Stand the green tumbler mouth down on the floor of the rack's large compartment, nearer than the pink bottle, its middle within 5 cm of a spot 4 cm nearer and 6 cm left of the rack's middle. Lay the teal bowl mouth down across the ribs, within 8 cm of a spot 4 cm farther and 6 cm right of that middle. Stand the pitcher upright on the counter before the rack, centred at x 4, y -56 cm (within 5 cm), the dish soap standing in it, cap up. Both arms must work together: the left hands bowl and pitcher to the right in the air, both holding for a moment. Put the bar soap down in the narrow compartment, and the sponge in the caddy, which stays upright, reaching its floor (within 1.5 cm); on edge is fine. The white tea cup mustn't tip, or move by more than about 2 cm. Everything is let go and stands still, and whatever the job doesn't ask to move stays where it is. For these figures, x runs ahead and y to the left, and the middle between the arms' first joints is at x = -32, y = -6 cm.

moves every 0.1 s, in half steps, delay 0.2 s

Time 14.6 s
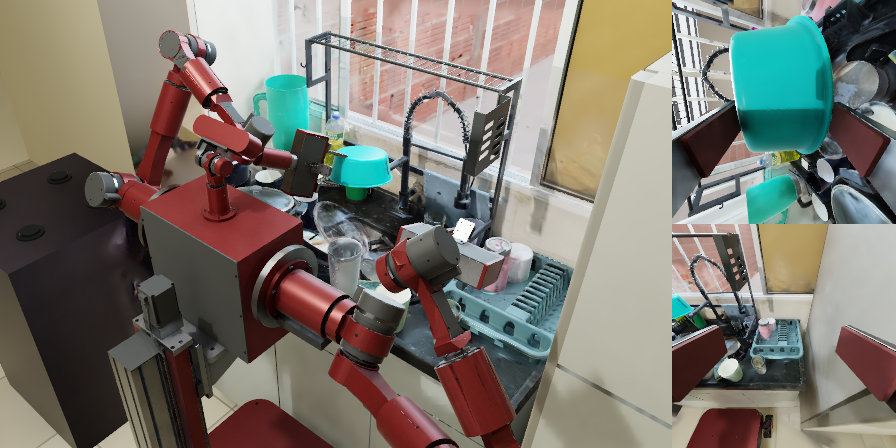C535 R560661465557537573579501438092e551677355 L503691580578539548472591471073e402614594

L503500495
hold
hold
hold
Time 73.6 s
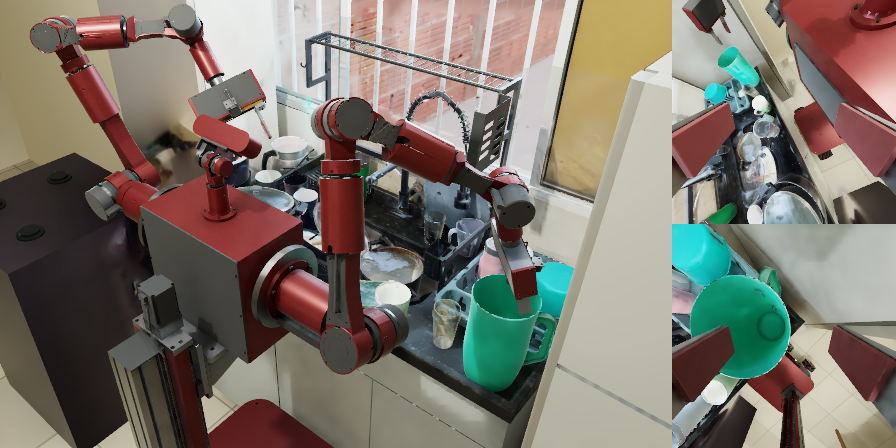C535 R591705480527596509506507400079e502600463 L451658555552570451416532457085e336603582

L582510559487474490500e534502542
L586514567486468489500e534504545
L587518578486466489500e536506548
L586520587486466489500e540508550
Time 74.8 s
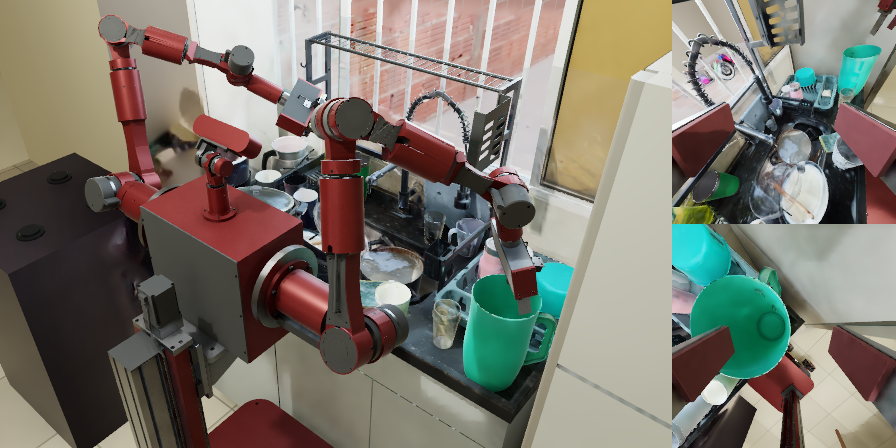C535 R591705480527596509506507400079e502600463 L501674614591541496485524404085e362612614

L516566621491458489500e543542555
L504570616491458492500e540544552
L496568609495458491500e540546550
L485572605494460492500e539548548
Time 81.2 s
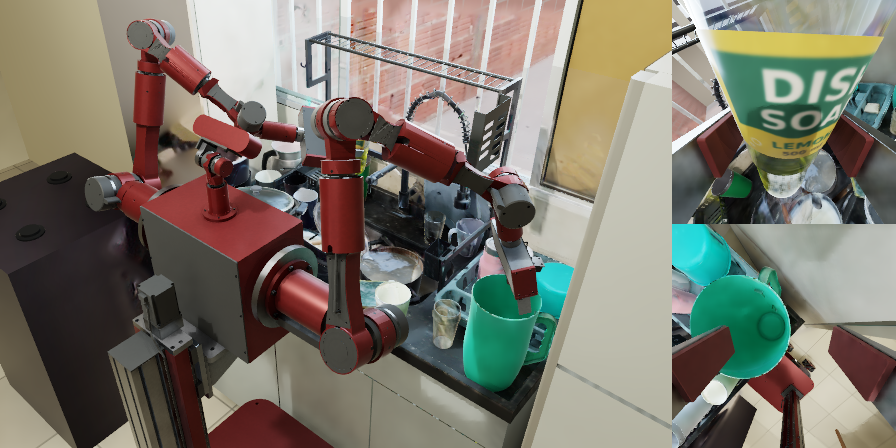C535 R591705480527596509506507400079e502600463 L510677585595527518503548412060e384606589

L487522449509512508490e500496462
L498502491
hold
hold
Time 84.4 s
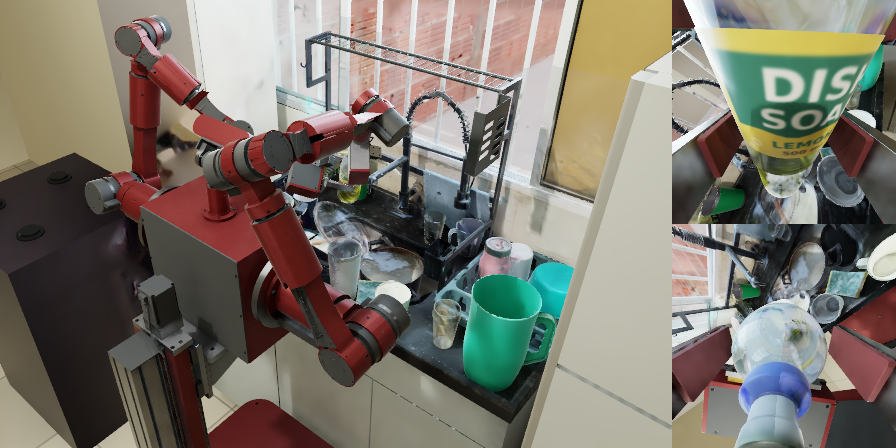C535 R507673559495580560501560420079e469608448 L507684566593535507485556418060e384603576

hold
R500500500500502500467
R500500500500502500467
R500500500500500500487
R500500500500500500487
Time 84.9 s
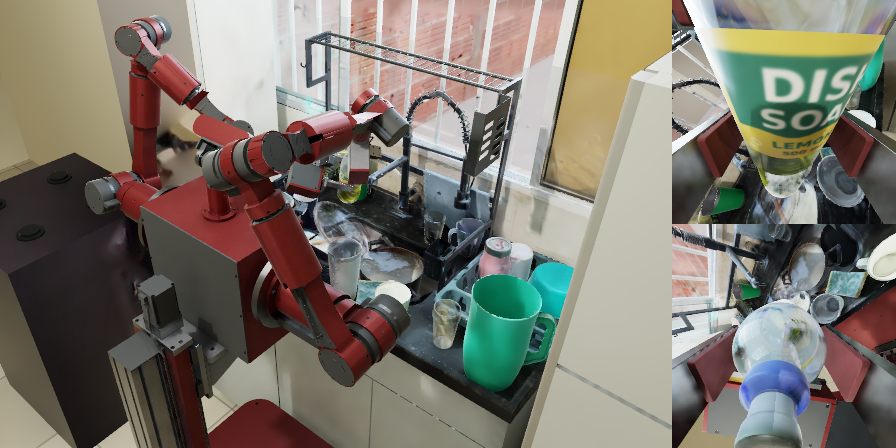C535 R507673559495580560501560420060e469608448 L507684566593535507485555418060e384603576

R500500500500500500487
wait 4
L500500500502500499526
L500500500502500499526
L500502500500500500509
hold
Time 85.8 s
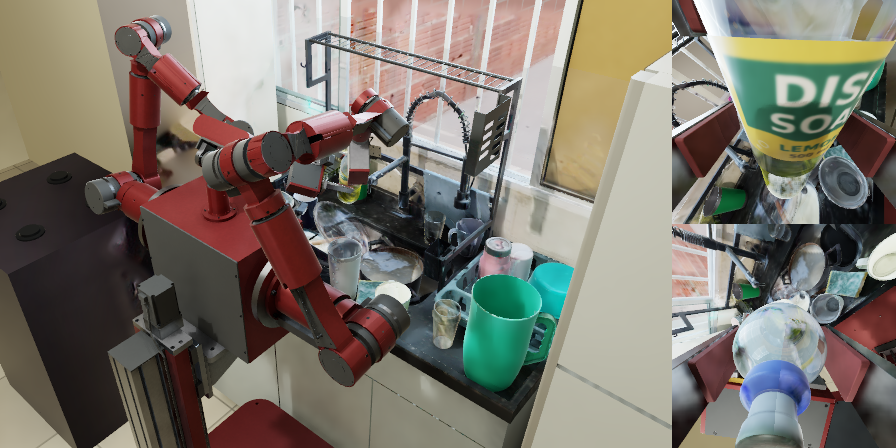C535 R507673559495580560501560420060e469608448 L507684566594534508486556418085e384603576

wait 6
L473488499e466490489
L424468495e407480478
L417464493e395482479
L458482496e447492492
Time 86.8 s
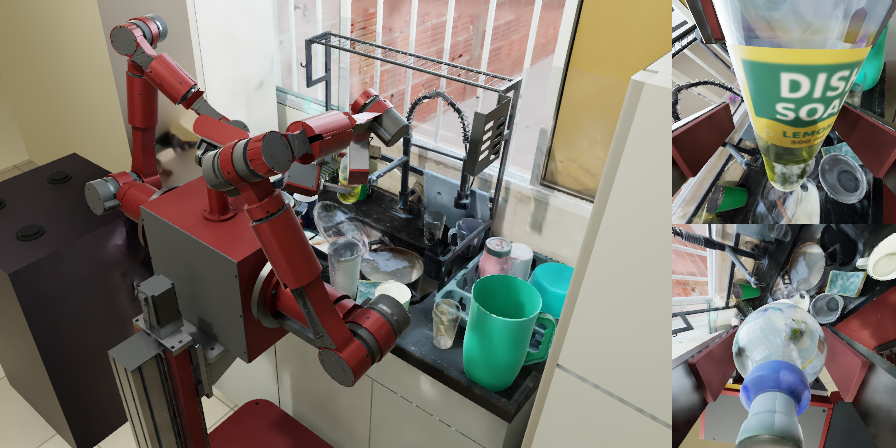C535 R507673559495580560501560420060e469608448 L500681566594534508486556418085e379602575

L492494499
hold
hold
hold
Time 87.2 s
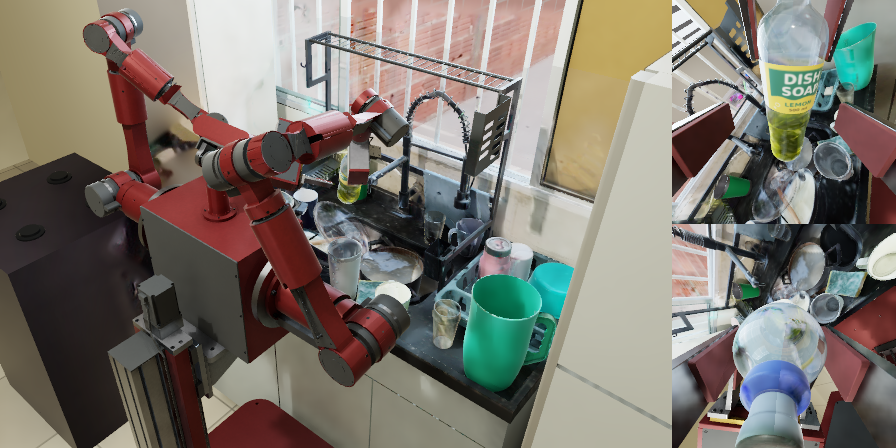C535 R507673559495580560501560420060e470608449 L494678565594533508487556418085e369600573

R512496496499498498490e507496502
R544482485495490494490e529486507
R588470469490484488490e558474514
R636468448483480485490e586466520
R671480422475478485490e606466529
R701492392468480483490e619470532
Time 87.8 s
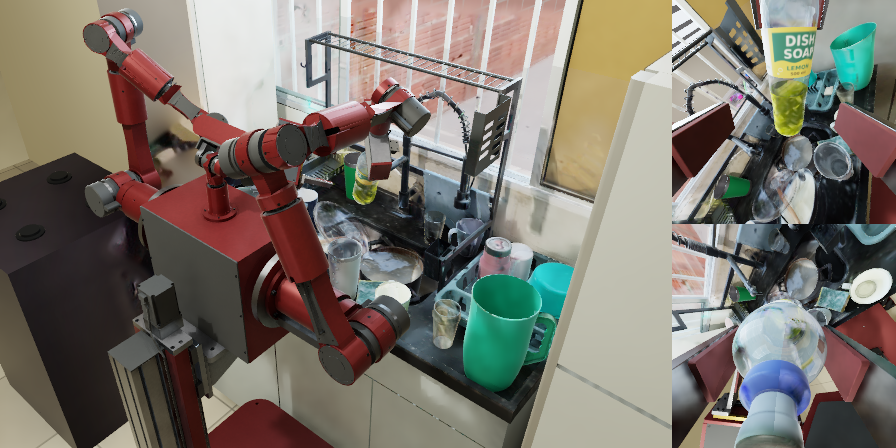C535 R524668552496584553515553417060e480604451 L494678565594533508487556418085e369600573

R710508362460482486490e624478535
R700518340454486491490e624488541
R675524331452490498490e615496540
R638522341456494503490e600504534
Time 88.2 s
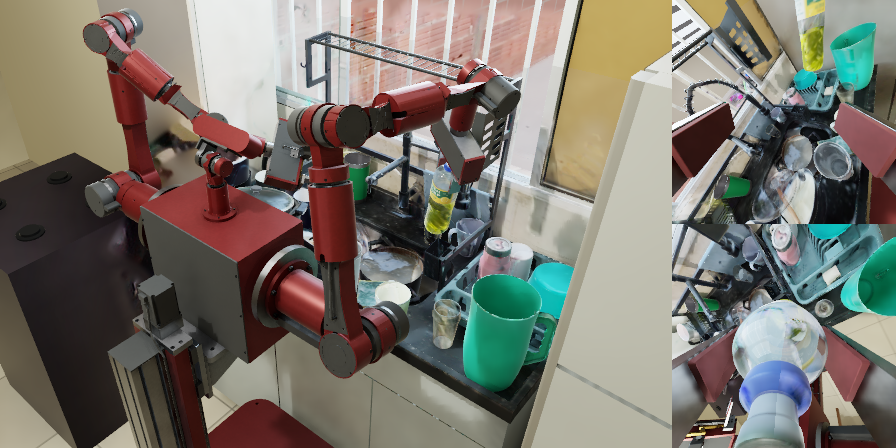C535 R572669519500598522534521408060e506599459 L494678565594533508487556418085e369600573

R592516373465498505490e574506525
R550510423478500505490e545506515
R518504472491500502490e518502506
R502502496
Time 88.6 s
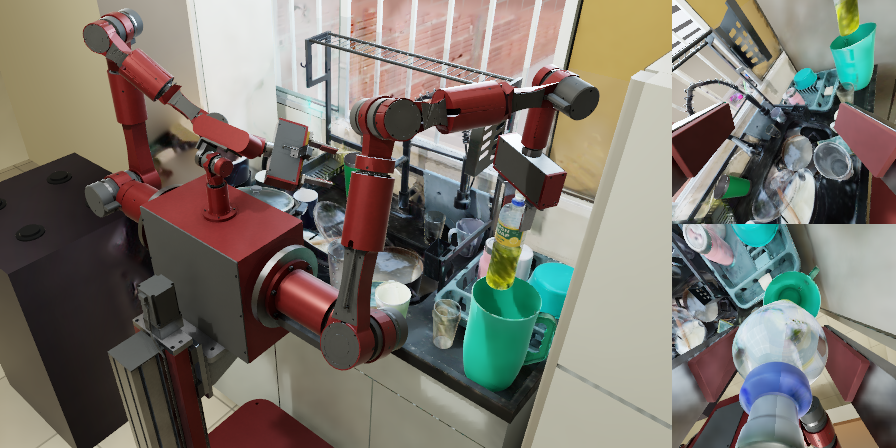C535 R589672497497600501535502406060e520599463 L494678565594533508487556418085e369600573

hold
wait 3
R503514500e503500500
R507554505503500500490e507502505
R509596508504502499490e511504507
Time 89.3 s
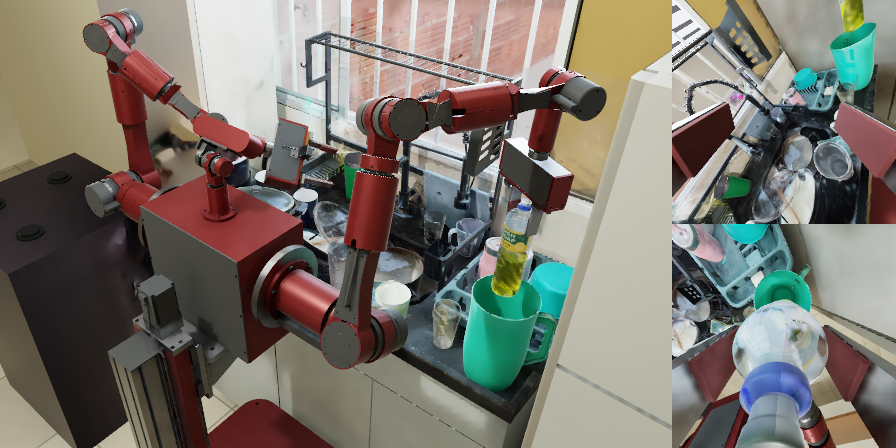C535 R589673496497600500535501406060e522600464 L494678565594533508487556418085e369600573

R504622505e515504509
R495624497503504500490e514504511
R488606492e513504510
R491566492e509502505
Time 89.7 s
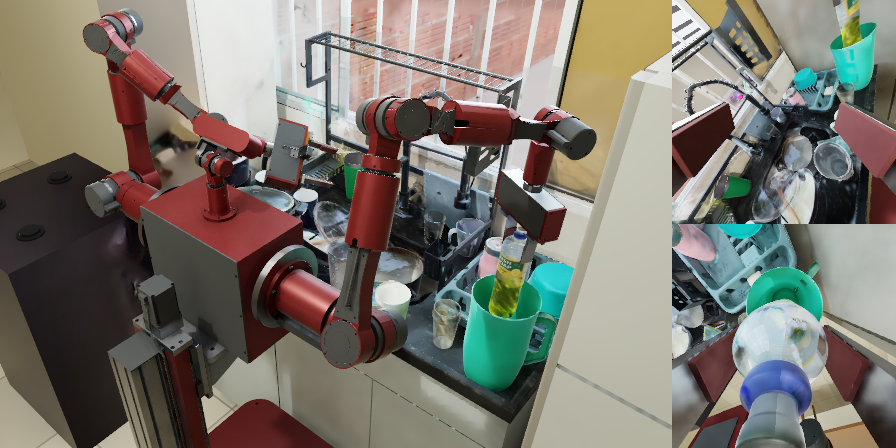C535 R590697497498600503534504406060e523600465 L494678565594533508487556418085e369600573

R496526498e504502502
R500504500
hold
hold
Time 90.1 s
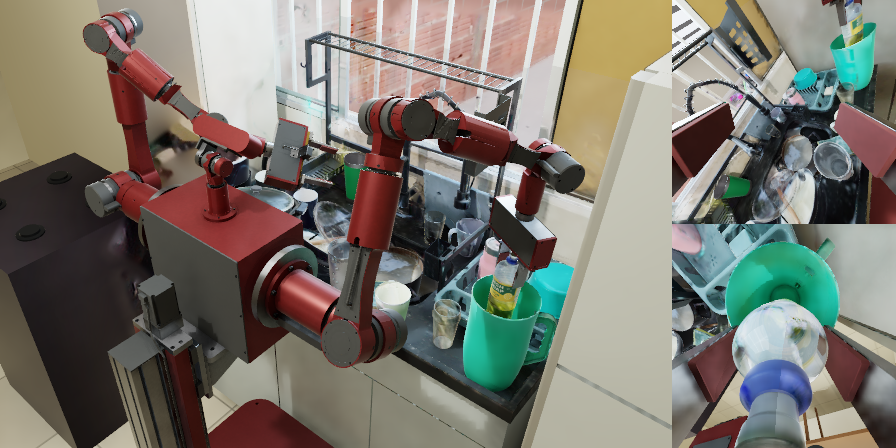C535 R589705496497600503533504406060e526601467 L494678565594533508487556418085e369600573

hold
R501516502e505502503
R505556506502502499490e526506510
R506600508503502500490e548514515
R503622503503502500490e565520519
R496624495e565522519
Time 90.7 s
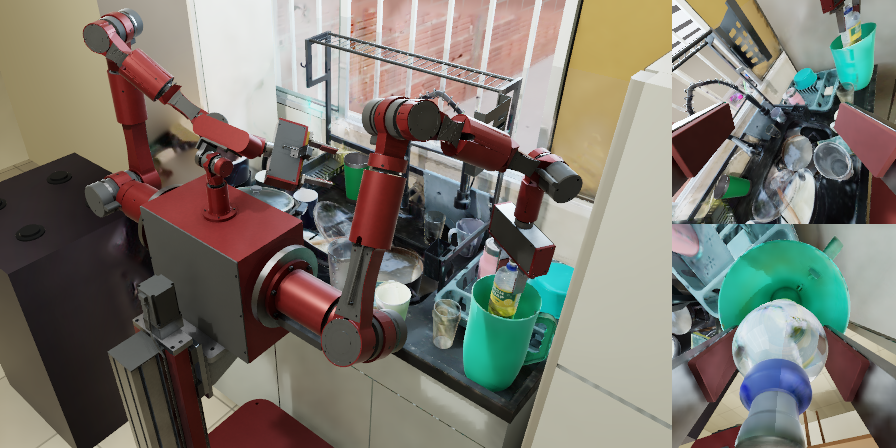C535 R590716497498600504533505406060e530603468 L494678565594533508487556418085e369600573

R491606492503504500490e557522516
R491566492e536514509
R495524494e514506504
R499504498
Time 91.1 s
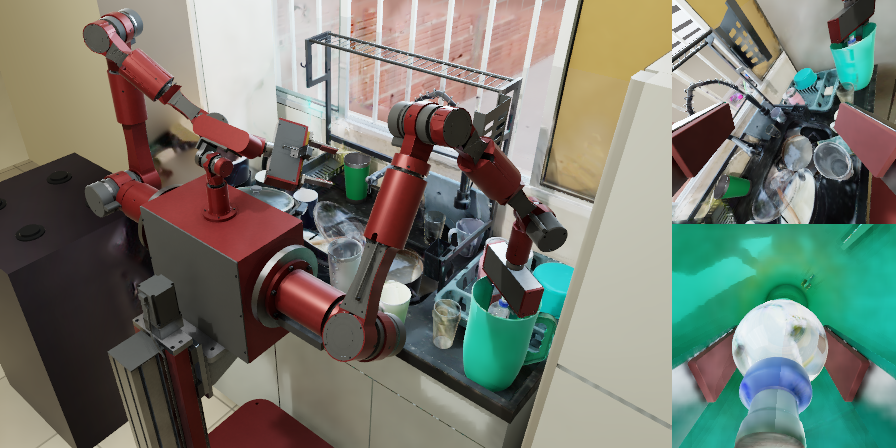C535 R589738496498600506531506405060e541606471 L494678565594533508487556418085e369600573

hold
hold
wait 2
R501500502499500498520
R500500500500500500520
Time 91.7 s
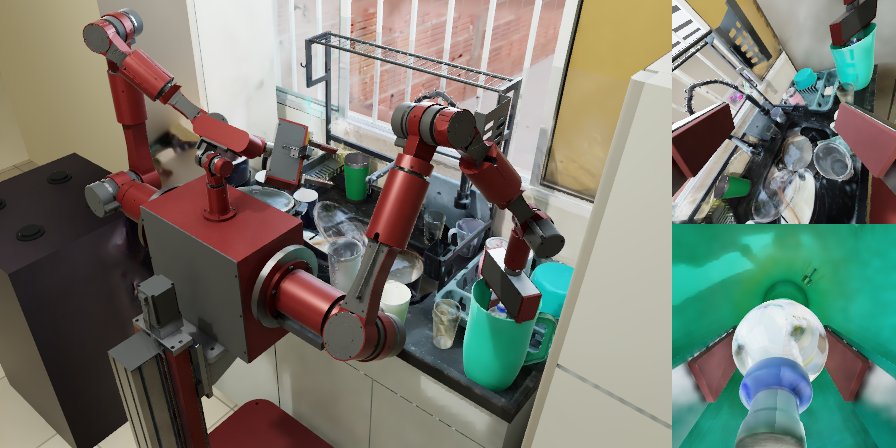C535 R589738496498600506531506405060e542607472 L494678565594533508487556418085e369600573

R500500500500500500506
hold
hold
hold
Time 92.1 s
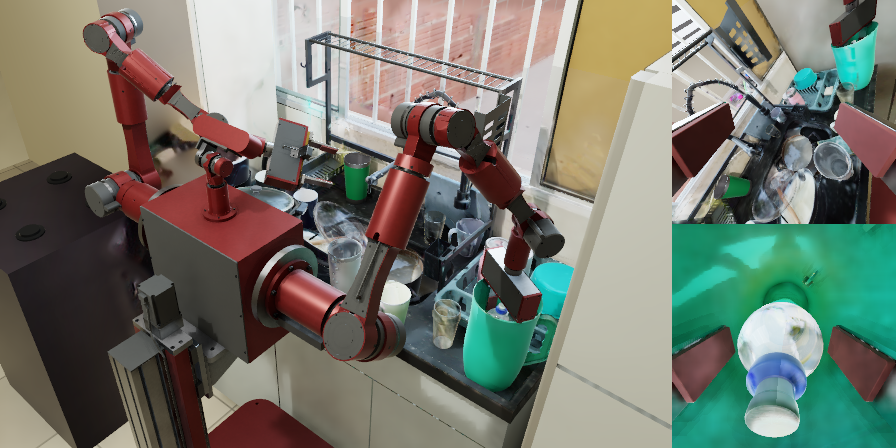C535 R589738496498600506531506405079e540606471 L494678565594533508487556418085e369600573

R500454500
R500406500
R500392500e421482505
R500390500e423486514
R501404502500500500507
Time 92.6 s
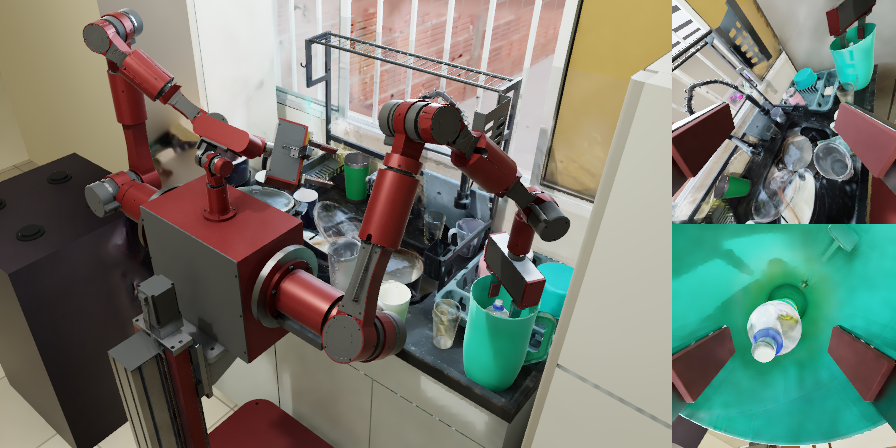C535 R589723496498600506531506405079e533603470 L494678565594533508487556418085e369600573

R501418502500500500507
R500426500500500500509
R502424499499500498507e466500512
R501456502e477502519
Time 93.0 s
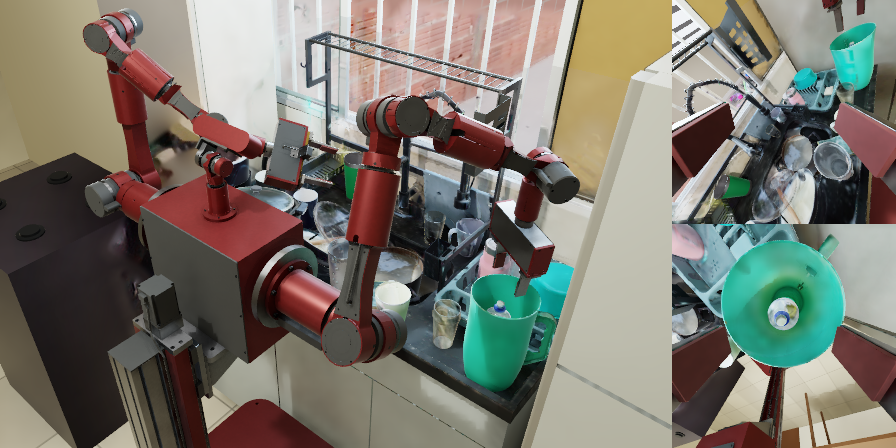C535 R589702496498600506531506405091e522602471 L494678565594533508487556418085e369600573

R500490503
hold
hold
R502504522499492498500e499504514
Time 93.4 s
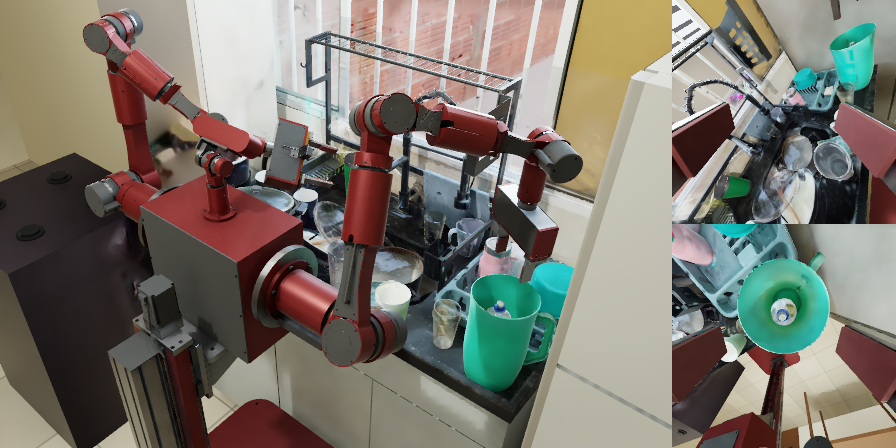C535 R589698496499600506531506405092e518603475 L494678565594533508487556418085e369600573

R503518583494476489500e490522560
R489546661488456482500e474548617
R453588727483436483500e459578655
R397636762484420490500e448608667
R330682763486414499500e432628657
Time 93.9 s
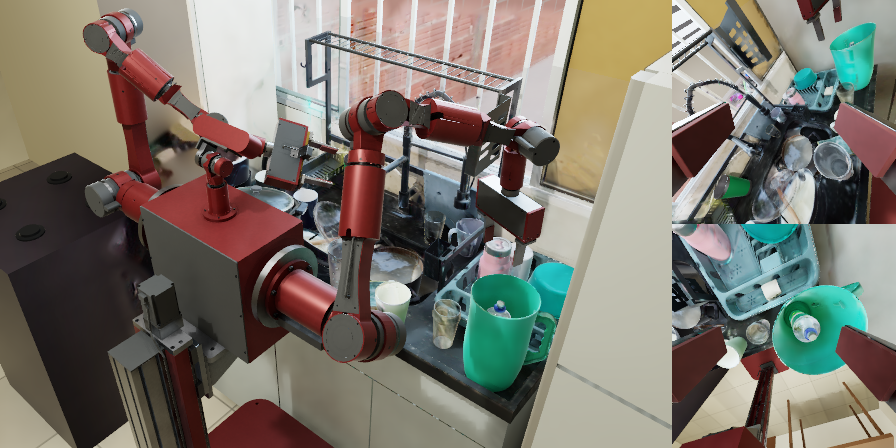C535 R586708527508600499558495419092e514612492 L494678565594533508487556418085e369600573

R385614640493452501500e458576581
R358620611496454508500e453574562
R282666634495438517500e434604574
R347612578496460511500e455570547
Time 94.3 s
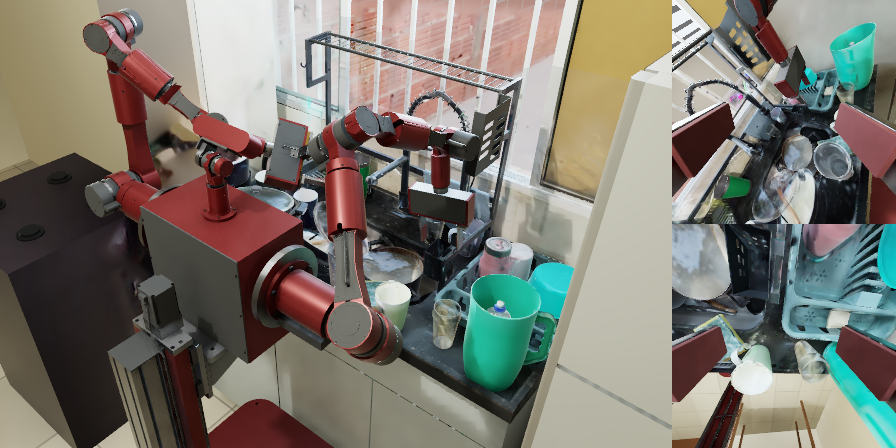C535 R549743572507600498592493462092e502633517 L494678565594533508487556418085e369600573

R379580542498472510500e465550526
R387570535499474511500e468544521
R435540515499486506500e483524511
R488508502
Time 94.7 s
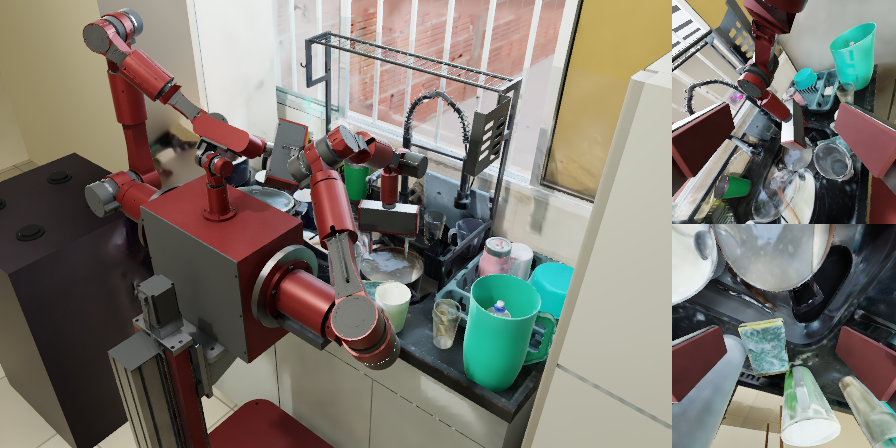C535 R523760581499600496598500482092e495643524 L494678565594533508487556418085e369600573

hold
hold
hold
R499522496494502502500e513516513
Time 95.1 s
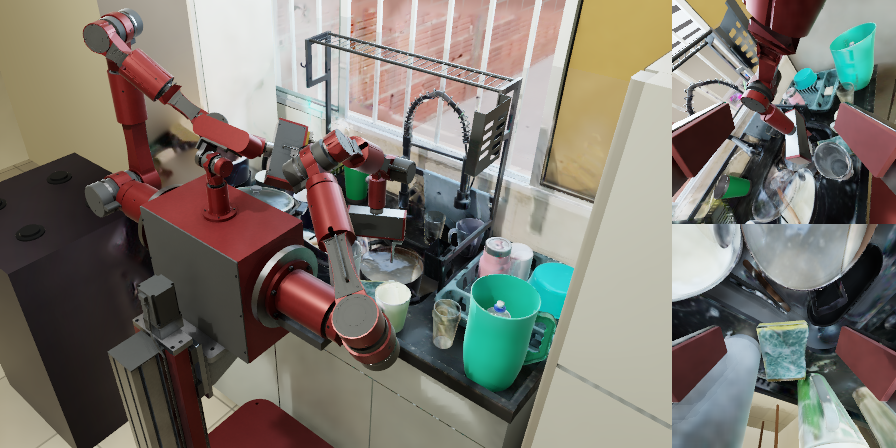C535 R522761582500600496599500483092e495648527 L494678565594533508487556418085e369600573

R499562486483502504500e529548533
R498572481480500504500e529556536
R496538488491498502500e514528517
R499510496
hold
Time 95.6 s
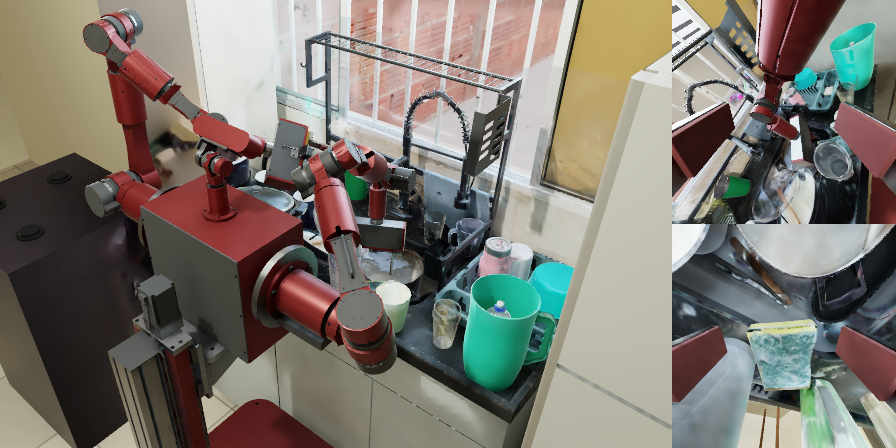C535 R521771579498599487598500483092e498653530 L494678565594533508487556418085e369600573

hold
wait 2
R499522496493502501500e513522513
R499562486481502502500e534560532
R496572480480500504500e537568532
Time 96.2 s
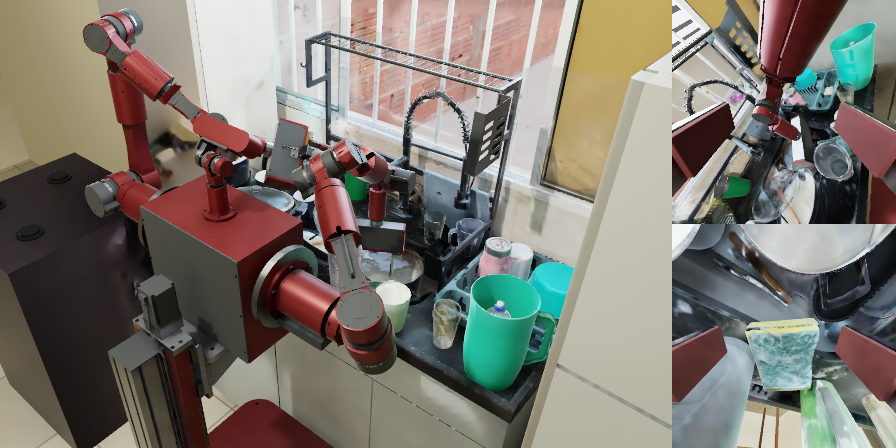C535 R522773579498599486598500482092e499656531 L494678565594533508487556418085e369600573

R495536491490500503500e517534515
R497510497
hold
hold
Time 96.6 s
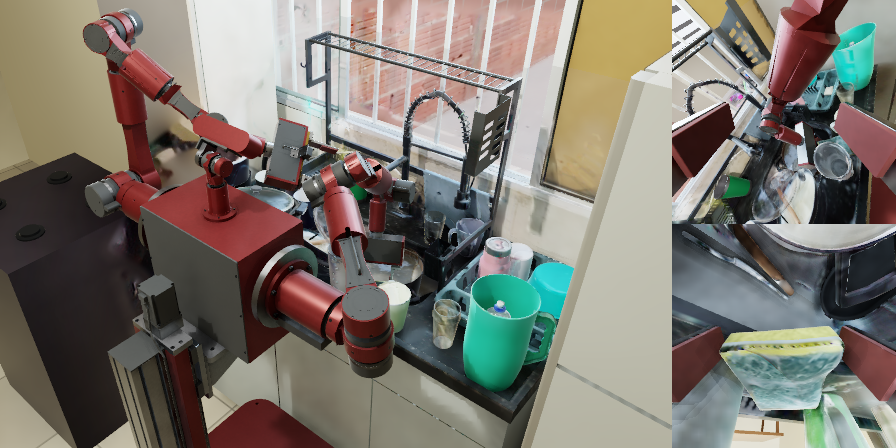C535 R521782577496597477598500482092e503664535 L494678565594533508487556418085e369600573

hold
R502498493496498501500
R503498487488496502500
R502500493491498502473
R502502499498498501473
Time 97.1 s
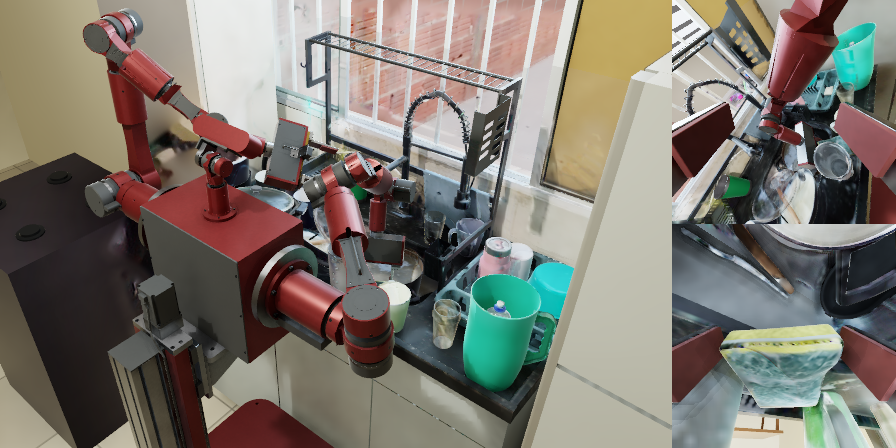C535 R521781576496596473599500484092e504665536 L494678565594533508487556418085e369600573

R502500499500500500491
R500500500500500500494
R500500500500500500494
R500500500500500500494
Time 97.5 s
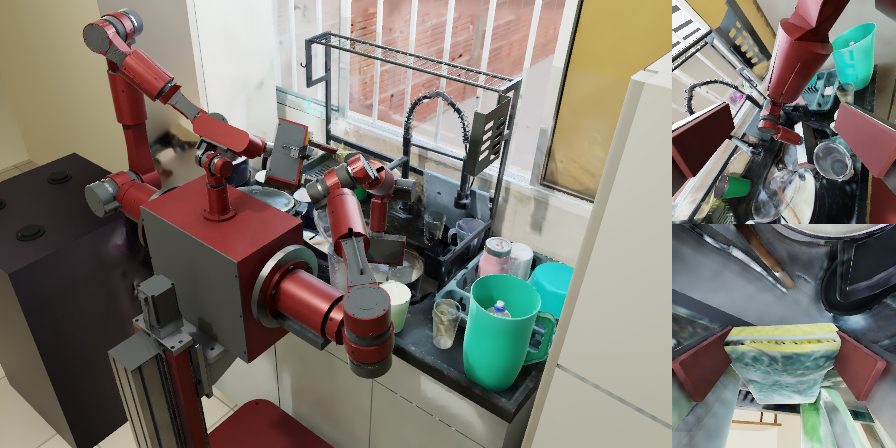C535 R522782575495596472599500484072e506666536 L494678565594533508487556418085e369600573

R503498510500498500504
R506496523502496499500
R509498526
R507498525503498500500
R507496525
R507498518500498500500
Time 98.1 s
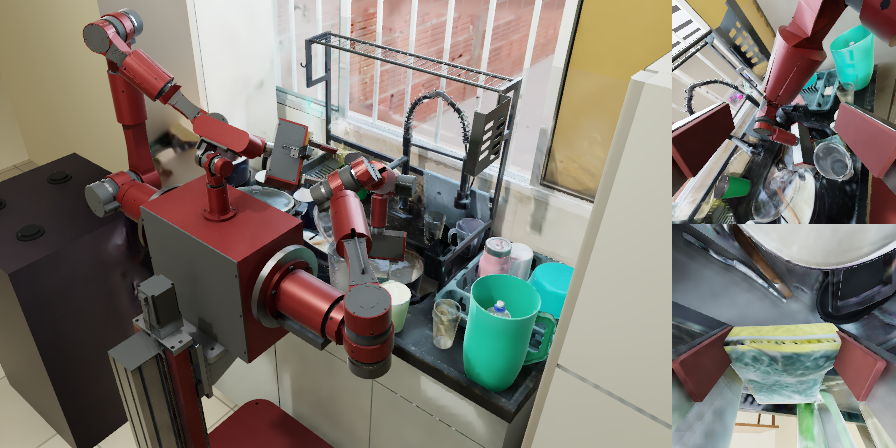C535 R523781581496596473599500486072e508669537 L494678565594533508487556418085e369600573

R513496513504494499500
R519492513507492499500
R513492510504494499500
R506476508514496499500
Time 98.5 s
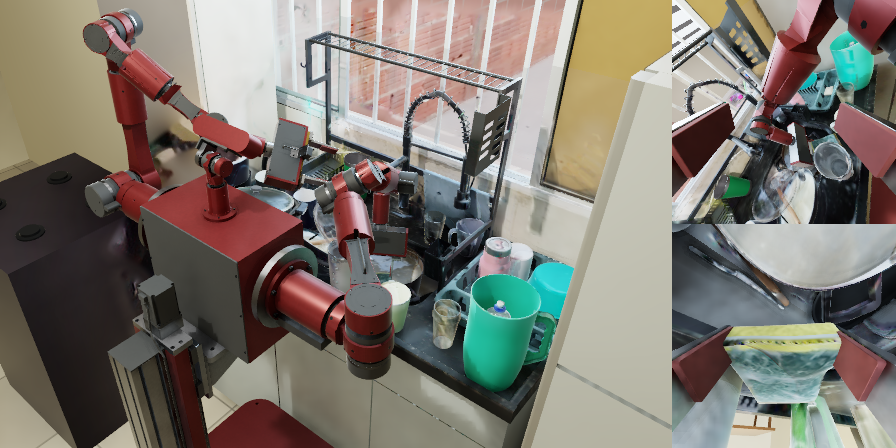C535 R526780584497597475599500490072e509667537 L494678565594533508487556418085e369600573

R506454511524494498500
R500420516530496496500
R495402517532500497500
R496392514526500497500
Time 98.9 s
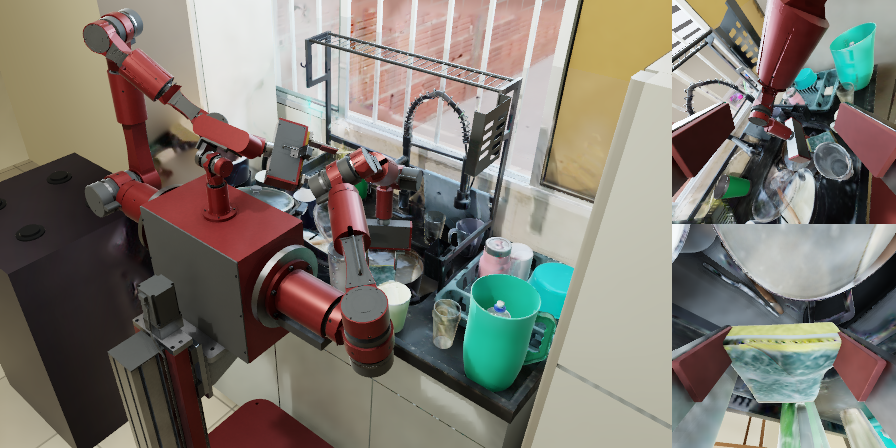C535 R527770586499600490600500493072e504656532 L494678565594533508487556418085e369600573

R499388506522500498500
R516400495514500499500e499428449
R533406486509502498500e515436455
R542404481507500499500
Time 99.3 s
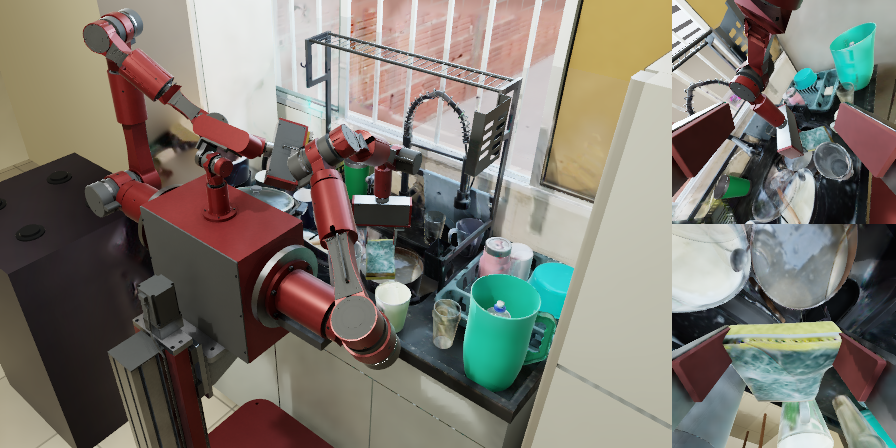C535 R528746587501600507600500494072e497637519 L494678565594533508487556418085e369600573

R541402477507500499500
R524442485
R506484498
hold
